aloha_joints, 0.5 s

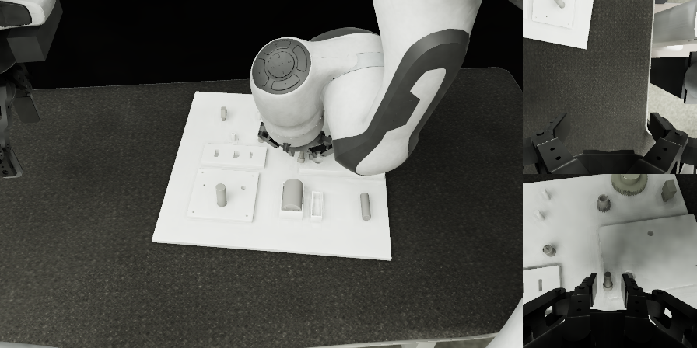R joints 18 19 -3 -135 -83 164 70, 518 -100 57, 45 -17 -88, -35 -94 1, 28. L joints 1 -40 1 -154 0 111 46, 323 255 296, -4 -1 -100, -100 -1 4, 85. Camera -124 14 706, 67 -4 -74, -8 -100 -1
[0.012, -0.696, 0.013, -2.683, -0.007, 1.945, 0.801, 1.00, 0.313, 0.332, -0.055, -2.365, -1.451, 2.870, 1.219, 0.33]

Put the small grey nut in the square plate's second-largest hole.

[0.012, -0.696, 0.013, -2.683, -0.007, 1.945, 0.801, 1.00, 0.313, 0.336, -0.056, -2.360, -1.450, 2.870, 1.217, 0.30]
